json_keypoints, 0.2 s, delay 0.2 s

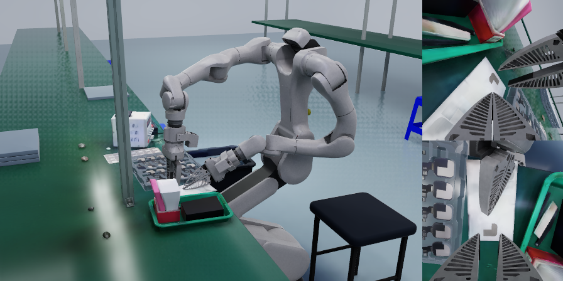R 550 72 46, 7 1 -100, -17 98 0, 39. L 494 54 14, 86 -13 -49, 39 -46 80, 0. Camera 958 1625 811, -32 -88 -34, -94 34 0
{"right": {"points": [541.6, 70.0, 166.0, 554.9, 42.8, 46.2, 544.7, 100.9, 46.3]}, "left": {"points": [390.8, 69.5, 73.5, 497.9, 49.5, 22.2, 490.1, 58.7, 6.3]}}

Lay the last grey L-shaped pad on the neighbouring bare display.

{"right": {"points": [541.0, 70.5, 150.6, 554.6, 40.6, 30.8, 543.4, 104.0, 31.0]}, "left": {"points": [390.2, 71.2, 71.0, 497.1, 51.5, 19.2, 489.2, 60.6, 3.3]}}
